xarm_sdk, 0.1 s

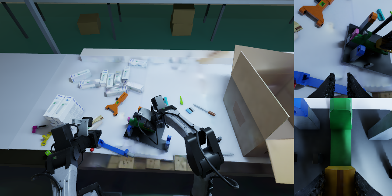R 378 18 89, 19 50 -85, 95 -31 3, 30. L 252 239 219, 73 -29 -61, -11 -94 32, 17. Camera -53 -8 872, 62 3 -78, 4 -100 -1
right.set_servo_cartesian([377.6, 18.1, 89.1, 178.1, -31.9, 73.1])
right.set_gripper_position(271)
left.set_servo_cartesian([251.7, 238.6, 219.2, 152.4, -46.2, 14.0])
left.set_gripper_position(151)

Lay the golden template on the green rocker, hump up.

right.set_servo_cartesian([378.4, 19.9, 91.2, 177.7, -33.1, 73.6])
right.set_gripper_position(0)
left.set_servo_cartesian([251.9, 238.7, 219.3, 152.3, -46.2, 14.0])
left.set_gripper_position(153)
